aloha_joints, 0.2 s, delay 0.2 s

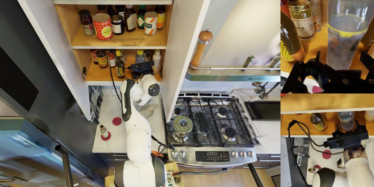R joints -28 -19 18 -118 49 160 132, 655 -79 635, 91 6 -42, 6 -100 0, 89. Camera -122 61 1407, 59 -11 -80, -18 -98 0
[-0.481, -0.325, 0.318, -2.053, 0.863, 2.792, 2.309, 1.00]

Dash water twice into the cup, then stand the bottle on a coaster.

[-0.493, -0.238, 0.347, -1.971, 0.827, 2.834, 2.337, 1.00]
